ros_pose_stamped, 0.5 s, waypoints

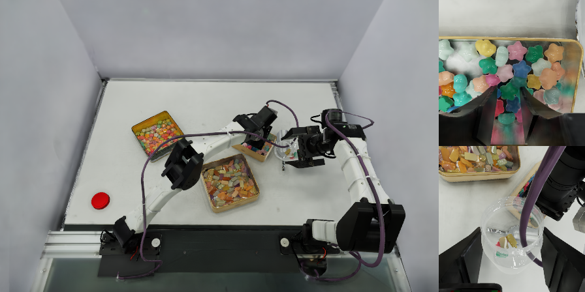R 274 -233 173, 35 31 -88, 90 14 40, 73. L 391 -148 30, 46 -28 -84, -51 -86 1, 27. Camera -175 10 943, 52 -1 -86, 0 -100 1
right_pose: {position: {x: 0.2738, y: -0.2328, z: 0.1733}, orientation: {x: 0.611, y: 0.754, z: 0.237, w: 0.039}}
right_gripper: {position: 0.0726}
left_pose: {position: {x: 0.3909, y: -0.1478, z: 0.0302}, orientation: {x: 0.925, y: -0.252, z: 0.272, w: 0.079}}
left_gripper: {position: 0.0274}

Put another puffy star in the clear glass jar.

right_pose: {position: {x: 0.2740, y: -0.2329, z: 0.1731}, orientation: {x: 0.612, y: 0.753, z: 0.237, w: 0.039}}
right_gripper: {position: 0.0317}
left_pose: {position: {x: 0.3894, y: -0.1453, z: 0.0262}, orientation: {x: 0.927, y: -0.252, z: 0.267, w: 0.076}}
left_gripper: {position: 0.0157}
